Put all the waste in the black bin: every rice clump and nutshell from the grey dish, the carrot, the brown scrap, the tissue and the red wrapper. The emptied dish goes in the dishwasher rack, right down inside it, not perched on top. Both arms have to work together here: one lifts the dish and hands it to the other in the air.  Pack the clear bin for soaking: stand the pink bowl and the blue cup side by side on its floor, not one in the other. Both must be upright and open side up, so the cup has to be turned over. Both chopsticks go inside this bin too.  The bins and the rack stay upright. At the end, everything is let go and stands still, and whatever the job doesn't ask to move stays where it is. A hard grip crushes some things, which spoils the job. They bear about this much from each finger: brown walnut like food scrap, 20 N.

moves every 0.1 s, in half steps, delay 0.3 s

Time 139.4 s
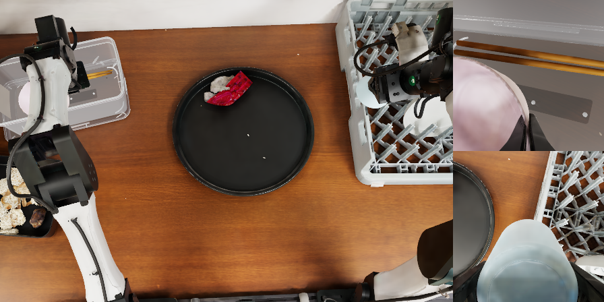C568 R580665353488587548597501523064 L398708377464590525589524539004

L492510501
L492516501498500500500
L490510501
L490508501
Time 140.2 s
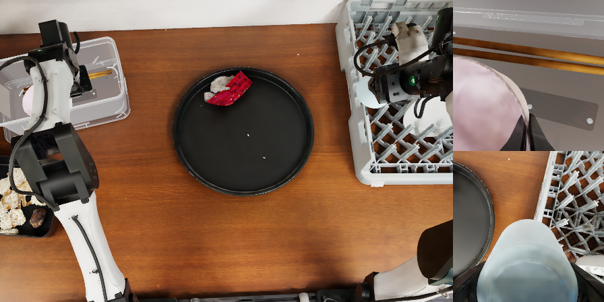C568 R580665353488587548597501523064 L398712377465591523589524538004

L492500501
L492500501
L492500501
L492500501
L492500499
L494502499
L496502498
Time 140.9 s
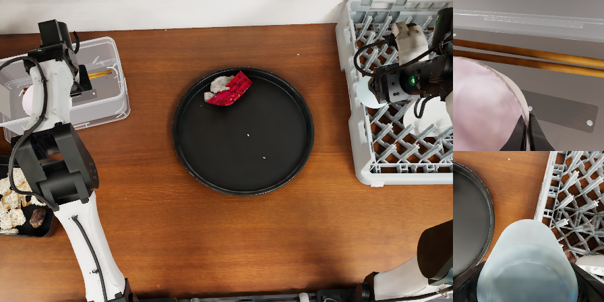C568 R580665353488587548597501523064 L398712377465591524589524539004

hold
hold
hold
L500500500498500502540
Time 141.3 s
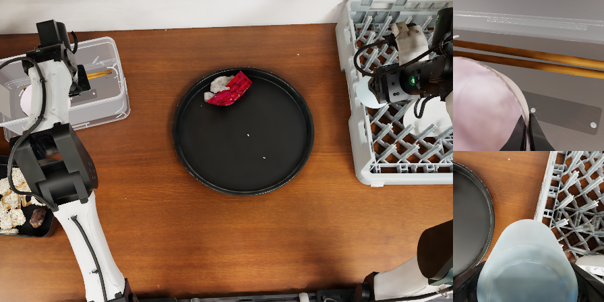C568 R580665353488587548597501523064 L397712377465590524589524539004

L500500498498500502540
L500500500498498502528
L500498500500498502508
hold
L500496500
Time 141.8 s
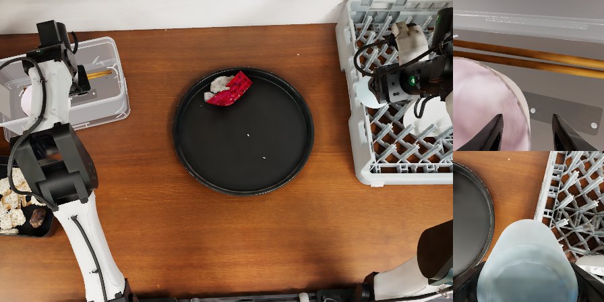C568 R580665353488587548597501523064 L397712377465591524589524538047

L500496500
L500496500
L500488498
L500480498
L500458500504500504500
L500434500508500505500
L504408500513498507500
L508382495515498507500
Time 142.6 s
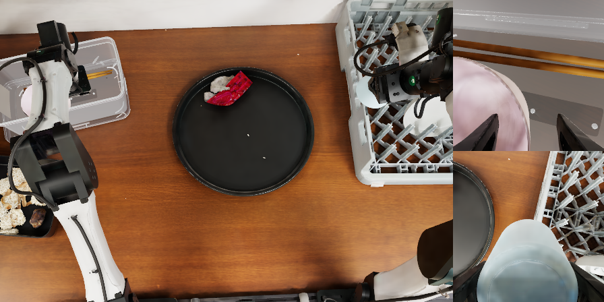C568 R580665353488587548597501523064 L397713377465591523589524538050

L518360494517500507500
L526352498521502508500
L544360502519510506500
L562374503514516505500
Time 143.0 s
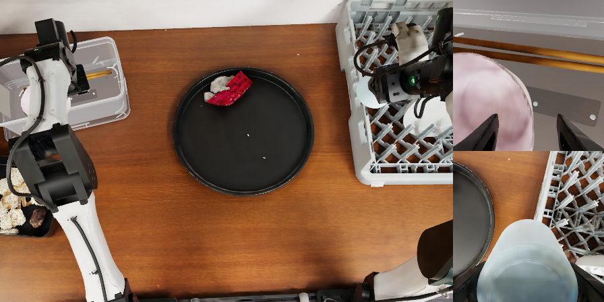C568 R580665353488587548597501523064 L398707375465590524589525538050

L583394505510522501500
L591404510510528499500
L595408512512530499500
L597404512514532497500
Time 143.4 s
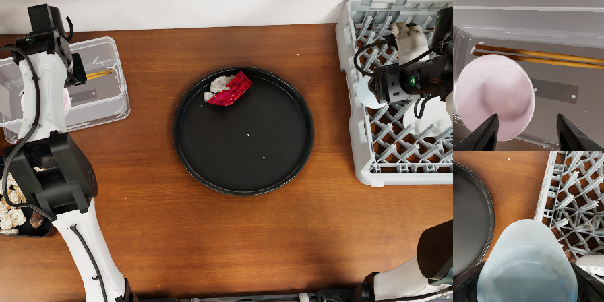C568 R580665353488587548597501523064 L404694375465589529591525535050

L603408507514534497500
L605418505514536495500
L606434501509536493500
L608448501509536493500
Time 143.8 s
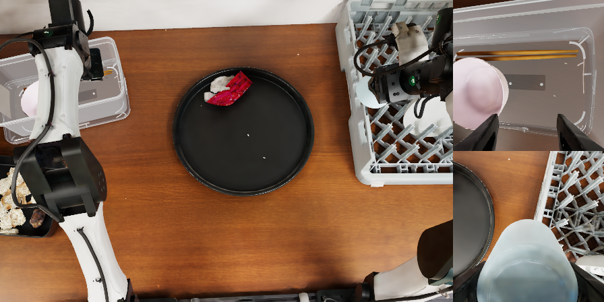C568 R580665353488587548597501523064 L417688377470589534595524521050

L608458501509536493500
L610462500509538493500
L608462501509538493500
L606464499509536493500
